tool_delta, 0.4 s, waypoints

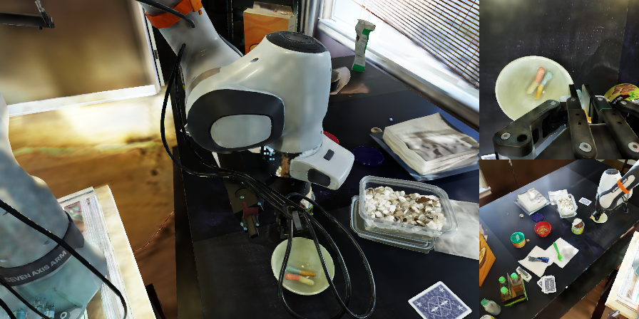R 68 449 332, 1 100 0, -21 0 98, 12. Camera 553, -2 64 77, 100 3 0

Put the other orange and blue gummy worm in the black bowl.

R499446513499502498488
